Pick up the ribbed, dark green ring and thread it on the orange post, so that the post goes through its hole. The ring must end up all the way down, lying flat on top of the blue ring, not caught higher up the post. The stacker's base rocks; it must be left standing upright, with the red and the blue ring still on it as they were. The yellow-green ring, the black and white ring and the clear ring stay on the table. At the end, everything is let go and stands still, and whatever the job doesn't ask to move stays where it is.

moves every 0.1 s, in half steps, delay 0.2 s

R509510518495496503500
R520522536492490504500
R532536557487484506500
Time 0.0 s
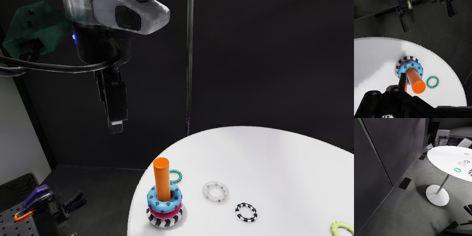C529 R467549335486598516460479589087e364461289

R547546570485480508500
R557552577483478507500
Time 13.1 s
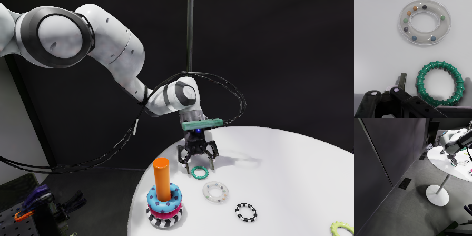C529 R519635384514577438402500478087e432517362

R498500499500500500460
R498500499500500500460
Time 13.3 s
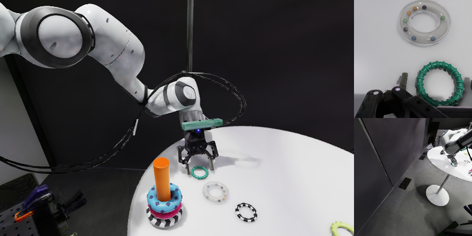C529 R519635384514577437403499478074e432517362

R498502499500500500460
R498502499500500500460
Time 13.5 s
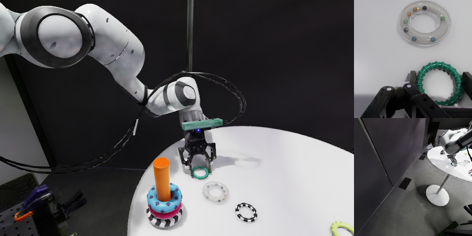C529 R519634384514577437403500478064e432517362

R500502500500500500460
R498502499
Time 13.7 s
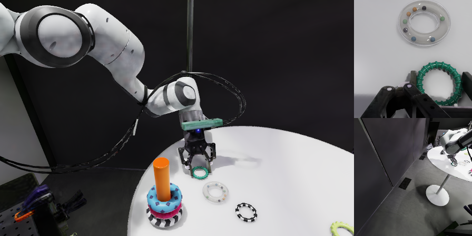C529 R519634384514577437403499478064e432517362

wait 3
R498486499
R498470499
R495440496
R494412494
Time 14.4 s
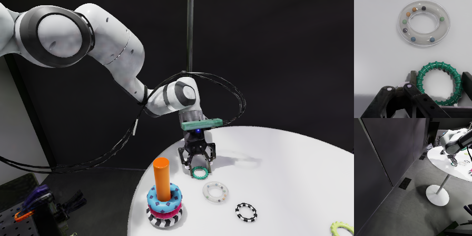C529 R519634384514577437403499478064e432516362

R485380482
R478360472
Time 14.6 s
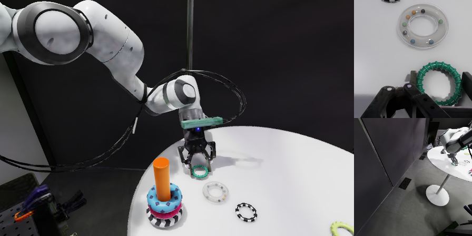C529 R519630384514577438402500478064e431513361

R465352459
R458352449
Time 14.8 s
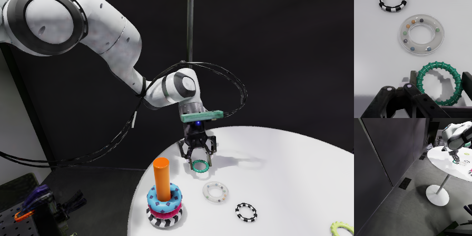C529 R519622383514577438402501479064e430507359

R449358437497496503490
R444364427497496503490
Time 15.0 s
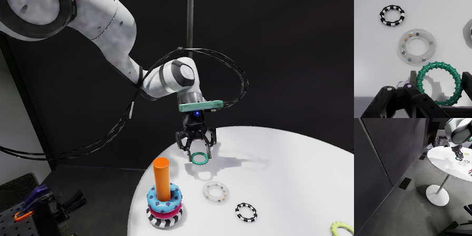C529 R516611381514577438402501480064e427498356

R438374419497496503490
R431380413497496503490
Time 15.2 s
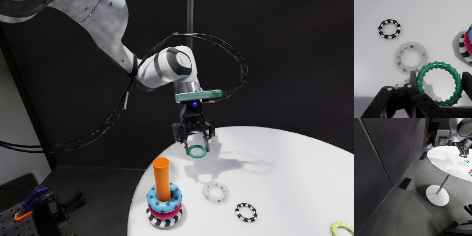C529 R513602377514577438402502480064e423490352

R431400413497496503490
R435416416499494504490
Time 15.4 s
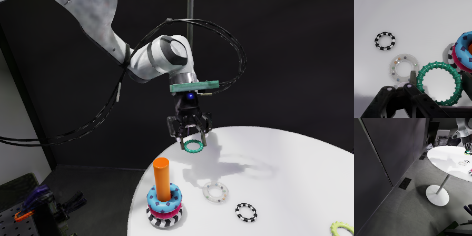C529 R509594371514577438402502480064e418482347

R440432424499494504490
R444450425499494504490
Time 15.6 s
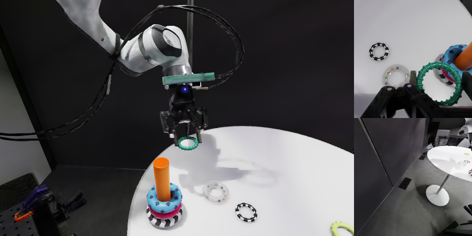C529 R504587365514577437402501480064e414476342

R451464432
R458474440
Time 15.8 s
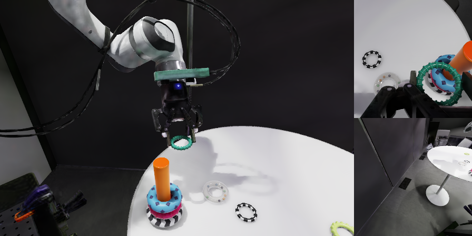C529 R499584359513577437402500480064e410471337

R467478452
R483482469
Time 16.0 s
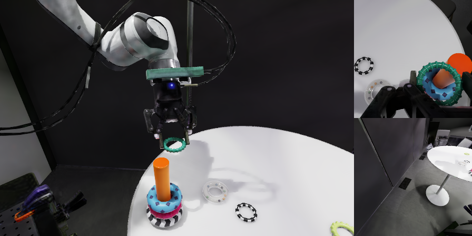C529 R495582354512576436402499480064e406468334

R490488478
R497492482
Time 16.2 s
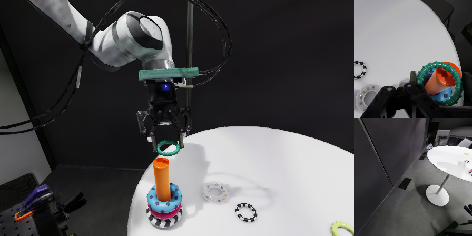C529 R492582351512576436402498479064e404466331

R500494485
R502494486
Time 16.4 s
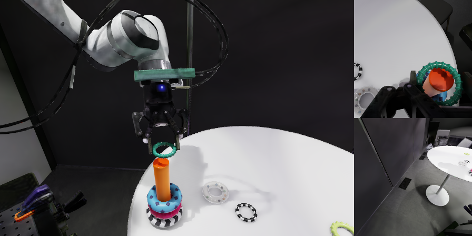C529 R490582349512576436402497478064e403465329

R506494489504500495490
R505492491504500495490
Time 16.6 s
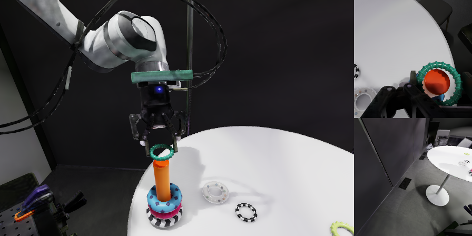C529 R489582347512576436402497478064e402465328

R507492492504500495490
R511492493504498495490
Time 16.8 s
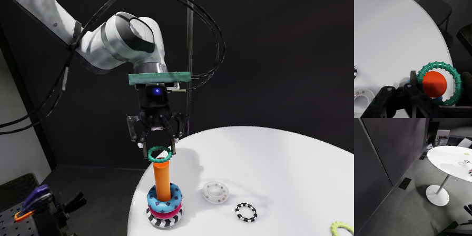C529 R488583346512576436402497478064e401464327

R513490498504498495490
R516488501
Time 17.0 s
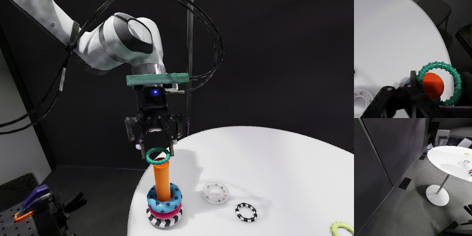C529 R487583345512576436402497478064e401464326

R520488504
R522488505
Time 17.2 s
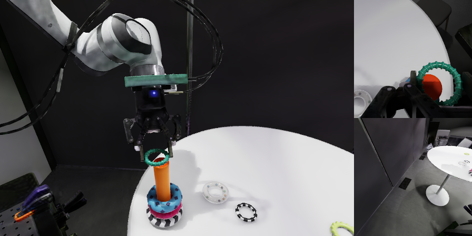C529 R486583344512576437403497478064e400464326

R522488505
R519488506
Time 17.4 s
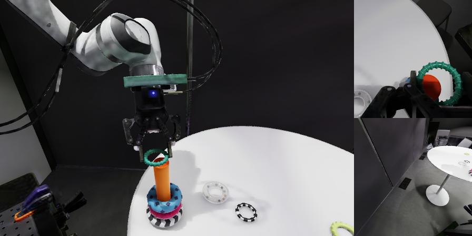C529 R487583345513577437403498478064e400464326

R513490506
R508494507
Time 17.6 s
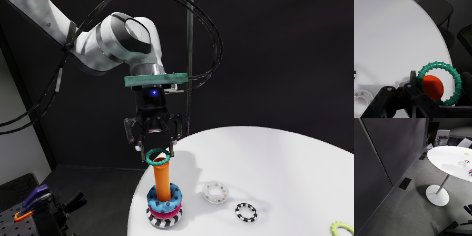C529 R488582344514577438403499478064e400463325

R506496506
R505500504
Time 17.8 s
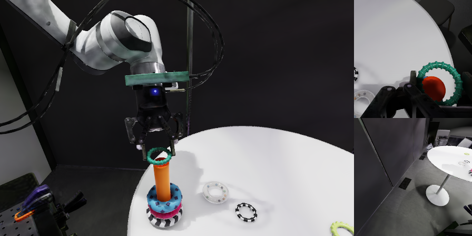C529 R488582345514577438403500478064e400463325

hold
hold
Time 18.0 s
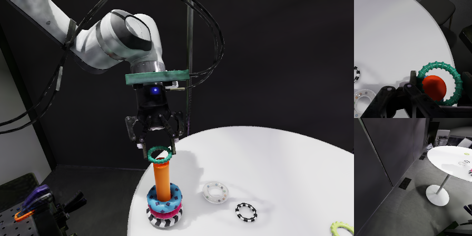C529 R489581345515577438403500477064e400463325

hold
hold
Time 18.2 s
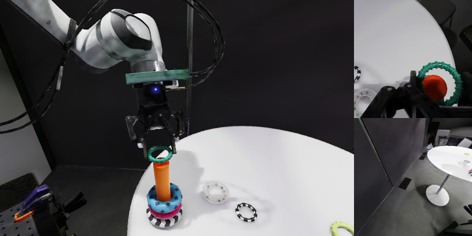C529 R489581345515577438403500477064e400463325

hold
hold
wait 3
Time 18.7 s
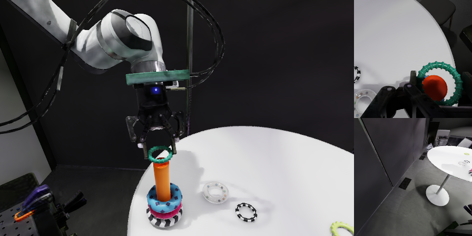C529 R489582345514577438403500477064e400463325

hold
hold
